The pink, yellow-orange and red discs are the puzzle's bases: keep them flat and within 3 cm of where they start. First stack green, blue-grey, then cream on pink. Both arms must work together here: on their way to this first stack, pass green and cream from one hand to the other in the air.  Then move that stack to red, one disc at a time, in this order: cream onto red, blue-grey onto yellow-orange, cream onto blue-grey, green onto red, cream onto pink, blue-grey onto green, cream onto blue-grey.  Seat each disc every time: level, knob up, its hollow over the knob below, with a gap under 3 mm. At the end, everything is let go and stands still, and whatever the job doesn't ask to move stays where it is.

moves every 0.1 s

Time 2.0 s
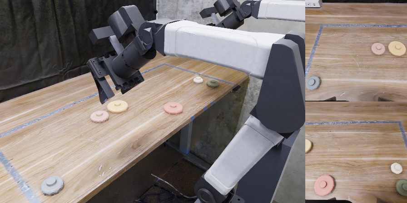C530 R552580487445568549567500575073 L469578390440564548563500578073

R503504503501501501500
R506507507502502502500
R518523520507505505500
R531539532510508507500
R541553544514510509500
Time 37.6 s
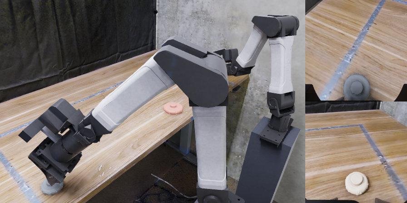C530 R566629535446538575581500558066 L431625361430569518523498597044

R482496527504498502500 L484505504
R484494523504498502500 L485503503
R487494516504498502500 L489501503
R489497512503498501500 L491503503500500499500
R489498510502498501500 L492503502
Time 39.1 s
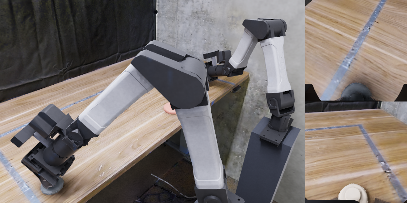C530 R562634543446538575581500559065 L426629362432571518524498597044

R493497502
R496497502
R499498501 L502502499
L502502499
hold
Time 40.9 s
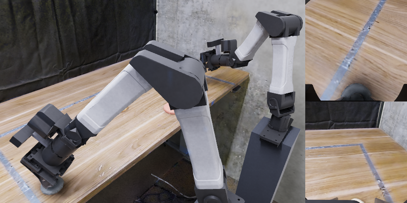C530 R563613540443527578580497560065 L426630362433572518524498597044

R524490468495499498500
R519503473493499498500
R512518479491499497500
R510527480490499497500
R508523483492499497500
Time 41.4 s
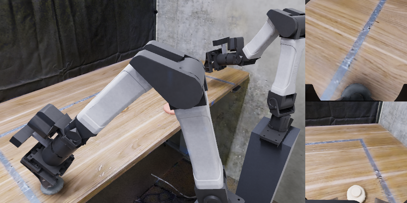C530 R568613533444533576580498560065 L426630362433572518524498597044

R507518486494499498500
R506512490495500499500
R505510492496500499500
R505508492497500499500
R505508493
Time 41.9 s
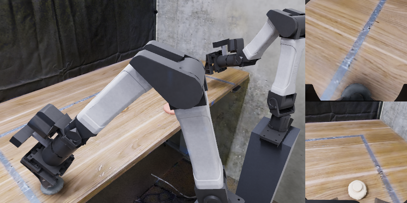C530 R568615532444535575580499560065 L426630362433572518524498597044

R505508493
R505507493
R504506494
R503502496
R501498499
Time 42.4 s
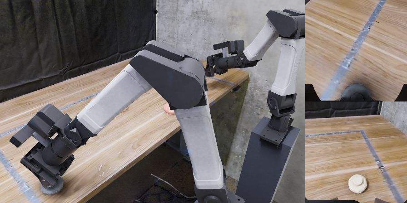C530 R570618530445538574580500560065 L426630362433572518524498597044

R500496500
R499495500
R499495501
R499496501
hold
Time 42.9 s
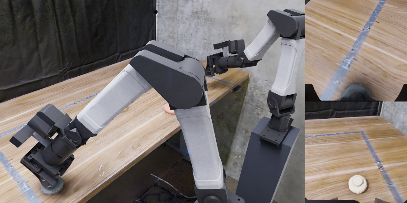C530 R570617530444537574580500560065 L426630362433572518524498597044

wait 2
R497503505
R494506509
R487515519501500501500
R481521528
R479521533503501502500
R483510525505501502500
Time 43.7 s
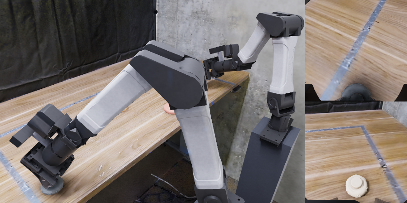C530 R566626535444540573579501561065 L426630362433572518524498597044

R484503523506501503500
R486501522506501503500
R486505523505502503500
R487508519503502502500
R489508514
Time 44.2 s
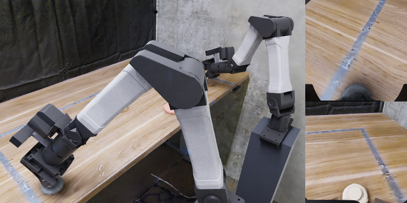C530 R563629541444537574579499561065 L426630362433572518524498597044

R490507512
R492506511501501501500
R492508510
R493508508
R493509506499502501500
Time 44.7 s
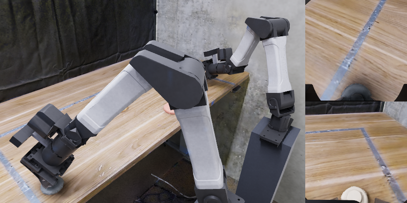C530 R562630543444537574579499561065 L426630362433572518524498597044

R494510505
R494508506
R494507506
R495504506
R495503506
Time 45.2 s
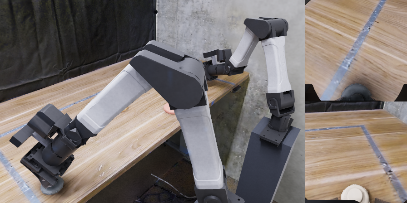C530 R562632543444538574580500561065 L425630362433572518524498597044

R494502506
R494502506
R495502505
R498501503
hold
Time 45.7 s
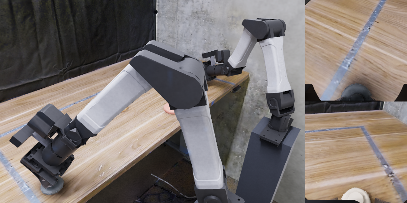C530 R560633544444537574580500560065 L425630362433572518524498597044

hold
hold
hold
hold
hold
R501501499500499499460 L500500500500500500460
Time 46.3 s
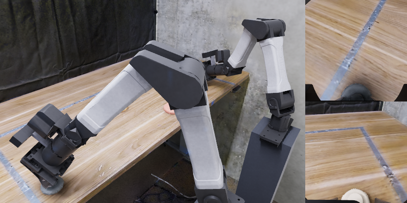C530 R560632544444536575580500560059 L425630362433572518524498597038

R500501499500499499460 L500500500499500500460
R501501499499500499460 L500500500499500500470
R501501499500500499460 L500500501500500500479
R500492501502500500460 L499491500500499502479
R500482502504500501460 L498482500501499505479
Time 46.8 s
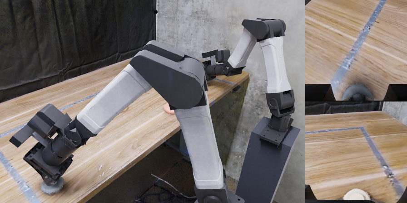C530 R560632544444536575580500560050 L425630362433572518524498597023

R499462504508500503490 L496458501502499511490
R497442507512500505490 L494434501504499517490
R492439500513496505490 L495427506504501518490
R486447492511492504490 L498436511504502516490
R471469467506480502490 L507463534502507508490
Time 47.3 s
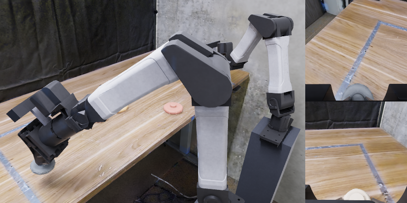C530 R558618545441526577579497561050 L423610364422559521525498597023

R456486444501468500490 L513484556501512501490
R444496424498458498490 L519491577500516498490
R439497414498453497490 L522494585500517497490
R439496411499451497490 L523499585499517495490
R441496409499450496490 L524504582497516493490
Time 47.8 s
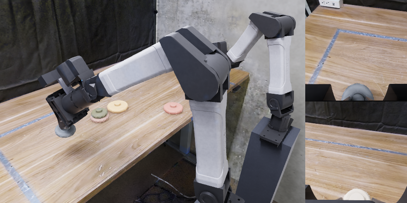C530 R536617521413528539540497591050 L430605398430558542550497587023

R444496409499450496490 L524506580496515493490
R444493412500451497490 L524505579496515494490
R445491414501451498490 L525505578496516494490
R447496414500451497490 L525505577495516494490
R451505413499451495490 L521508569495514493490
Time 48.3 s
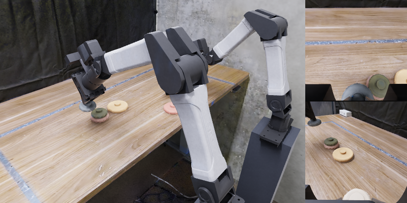C530 R510613490406531483480493598050 L438605435444561556569497572023

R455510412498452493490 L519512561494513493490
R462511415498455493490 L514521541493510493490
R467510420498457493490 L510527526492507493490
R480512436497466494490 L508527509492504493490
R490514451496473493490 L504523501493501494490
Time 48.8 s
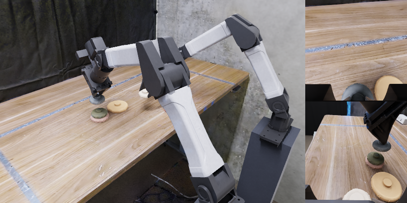C530 R488614462429536439433492573050 L441610452454567559577496564023

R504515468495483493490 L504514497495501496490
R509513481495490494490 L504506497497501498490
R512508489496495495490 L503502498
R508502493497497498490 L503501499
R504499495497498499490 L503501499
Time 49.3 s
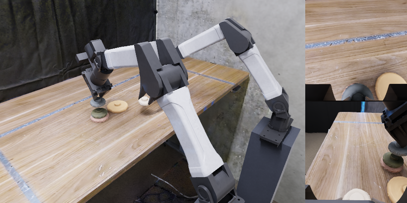C530 R489619456438539432425498566050 L441613452456569557577496564023

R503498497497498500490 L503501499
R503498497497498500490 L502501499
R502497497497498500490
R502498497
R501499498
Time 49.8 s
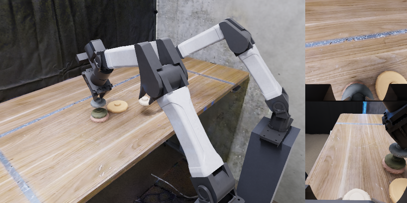C530 R489618455440537430424499565050 L442613451456570557577496564023

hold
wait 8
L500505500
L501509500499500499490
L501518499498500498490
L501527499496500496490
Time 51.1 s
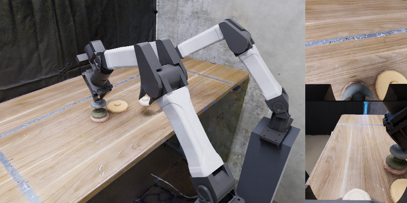C530 R490618455440537429424500565050 L442615451457571556577496564023

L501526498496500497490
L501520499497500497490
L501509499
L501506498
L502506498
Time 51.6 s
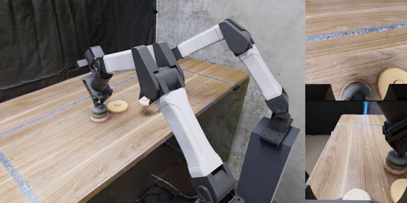C530 R490618455440537429424500565050 L442619451458573555577497563023

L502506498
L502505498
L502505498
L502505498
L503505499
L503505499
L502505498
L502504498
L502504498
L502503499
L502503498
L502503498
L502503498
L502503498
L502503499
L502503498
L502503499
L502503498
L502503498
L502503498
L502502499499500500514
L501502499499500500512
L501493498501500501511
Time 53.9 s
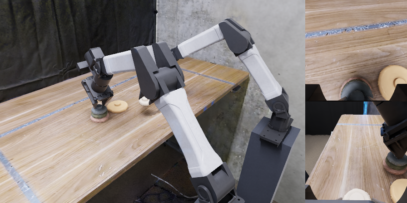C530 R489618455440537429424500565050 L442621450460574553577496564035

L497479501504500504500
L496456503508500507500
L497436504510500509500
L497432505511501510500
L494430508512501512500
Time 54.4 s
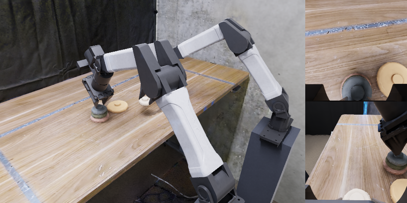C530 R489618455440537429424500565050 L444617449460574554577495564032

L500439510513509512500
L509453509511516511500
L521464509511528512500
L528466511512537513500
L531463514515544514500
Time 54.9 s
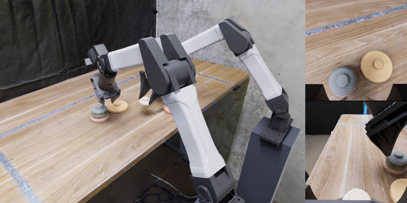C530 R489618455440537429424500565050 L454616447477573564590491542032

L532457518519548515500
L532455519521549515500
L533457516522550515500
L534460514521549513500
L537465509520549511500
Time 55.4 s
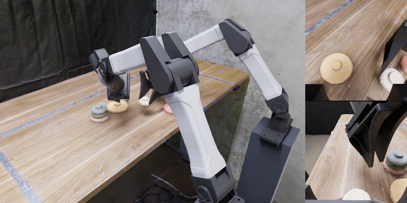C530 R489618455440537429424500565050 L471614450518562576598489485032

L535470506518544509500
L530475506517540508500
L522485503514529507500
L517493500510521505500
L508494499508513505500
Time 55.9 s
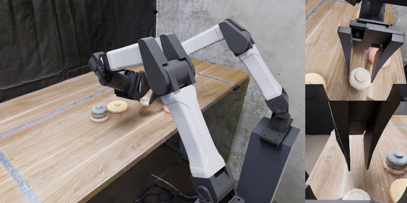C530 R489618455440537429424500565050 L482611448548553570585491449032

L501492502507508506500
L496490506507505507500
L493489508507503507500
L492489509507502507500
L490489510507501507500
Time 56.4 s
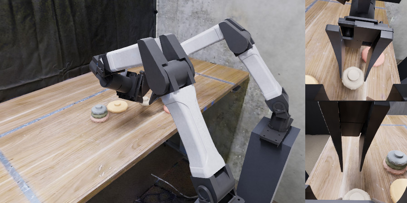C530 R489618455440537429424500565050 L484612447551553568583490445032

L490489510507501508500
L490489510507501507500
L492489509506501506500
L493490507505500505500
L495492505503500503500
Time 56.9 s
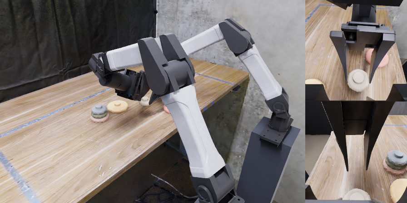C530 R489618455440537429424500565050 L482610449550551570582497443032

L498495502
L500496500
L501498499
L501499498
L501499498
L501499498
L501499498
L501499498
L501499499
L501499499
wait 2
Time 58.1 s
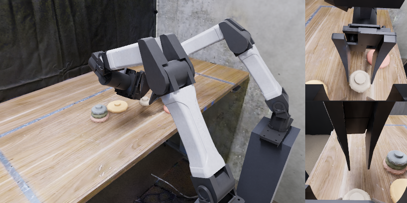C530 R489618455440537429424500565050 L482610449549551570582498443032

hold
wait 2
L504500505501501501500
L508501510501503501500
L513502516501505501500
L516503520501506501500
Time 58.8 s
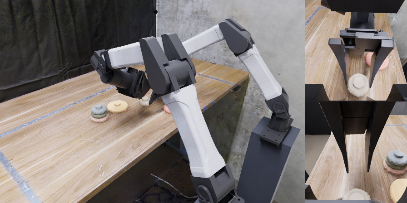C530 R489618455440537429424500565050 L484608452551551570581500441032

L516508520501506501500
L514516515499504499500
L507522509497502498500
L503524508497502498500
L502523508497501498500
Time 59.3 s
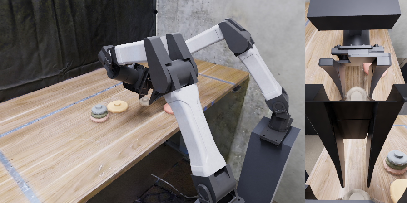C530 R489618455440537429424500565050 L489607456553550568578502437032

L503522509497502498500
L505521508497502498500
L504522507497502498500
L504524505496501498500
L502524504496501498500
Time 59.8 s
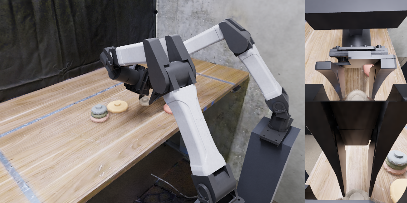C530 R489618455440537429424500565050 L490609458555551567577501436032

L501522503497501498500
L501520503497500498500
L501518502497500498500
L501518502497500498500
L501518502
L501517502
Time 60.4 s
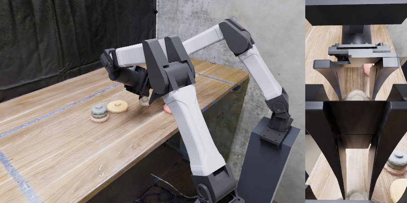C530 R489618455440537429424500565050 L491611458555551566577500436032

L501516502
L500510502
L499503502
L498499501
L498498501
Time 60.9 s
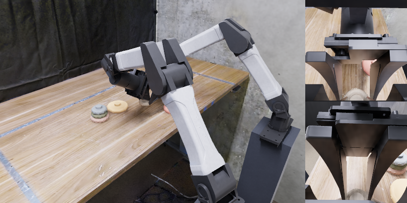C530 R489618455440537429424500565050 L491615459556552564576497435032

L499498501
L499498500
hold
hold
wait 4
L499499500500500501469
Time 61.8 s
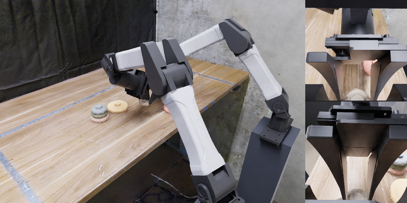C530 R489618455440537429424500565050 L491615459556551565576498436028

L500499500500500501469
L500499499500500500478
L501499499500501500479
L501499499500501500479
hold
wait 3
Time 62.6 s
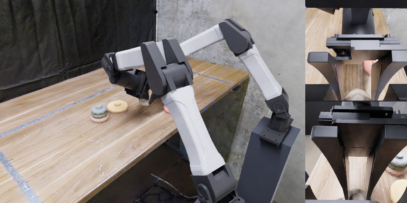C530 R489618455440536429423500564050 L491615459556552565577498436023

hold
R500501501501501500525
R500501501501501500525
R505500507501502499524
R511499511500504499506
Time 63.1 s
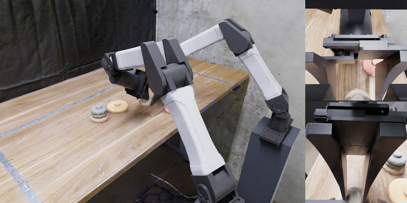C530 R489618456439537430424499565075 L491614458556552564576498435023

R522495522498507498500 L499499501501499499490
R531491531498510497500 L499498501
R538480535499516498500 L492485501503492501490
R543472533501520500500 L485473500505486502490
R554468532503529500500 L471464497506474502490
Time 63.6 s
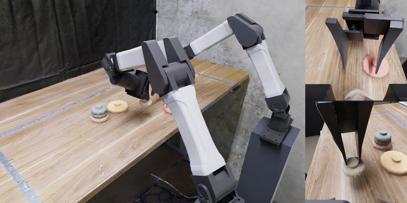C530 R505619469429541442439507579075 L491614457553552567579497439023

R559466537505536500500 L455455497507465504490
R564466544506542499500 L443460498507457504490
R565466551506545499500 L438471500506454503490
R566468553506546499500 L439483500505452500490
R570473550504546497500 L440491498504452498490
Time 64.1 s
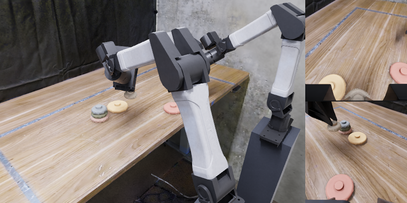C530 R535609485412547490490502599075 L474605455516551585598500481023

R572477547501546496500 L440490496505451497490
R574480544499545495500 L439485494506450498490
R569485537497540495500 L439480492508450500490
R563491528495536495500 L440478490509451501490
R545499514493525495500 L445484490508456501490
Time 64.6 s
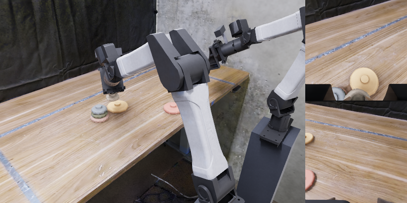C530 R562599505423550540544497590075 L455606453472550582594498534023

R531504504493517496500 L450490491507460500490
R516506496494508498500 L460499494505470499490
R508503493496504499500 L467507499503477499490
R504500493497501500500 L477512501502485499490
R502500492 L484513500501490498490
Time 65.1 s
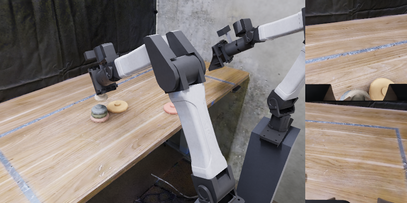C530 R568600507430554546554499584075 L445607451451550572581497558023

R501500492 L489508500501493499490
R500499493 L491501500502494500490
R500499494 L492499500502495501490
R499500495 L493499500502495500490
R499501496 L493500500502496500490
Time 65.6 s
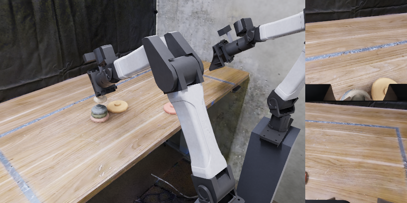C530 R568600506430554546555500584075 L444608451449550570580497560023

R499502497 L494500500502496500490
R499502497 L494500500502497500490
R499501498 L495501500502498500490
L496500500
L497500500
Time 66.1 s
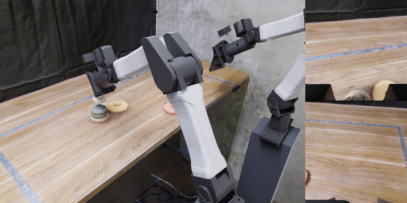C530 R568600505429555545554501584075 L443608451448549569578496562023

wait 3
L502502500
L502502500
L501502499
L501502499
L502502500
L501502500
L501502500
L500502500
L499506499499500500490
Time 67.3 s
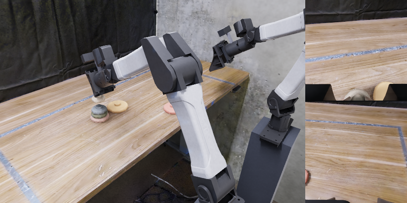C530 R568600505429555544554501584075 L442608452447548570578496562023

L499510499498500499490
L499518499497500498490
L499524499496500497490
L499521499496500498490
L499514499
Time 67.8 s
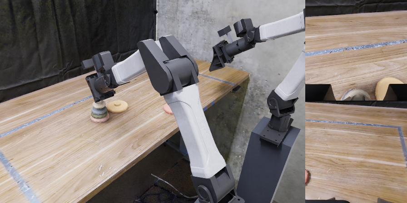C530 R568600505429555544554501584075 L442615452448552568578496563023

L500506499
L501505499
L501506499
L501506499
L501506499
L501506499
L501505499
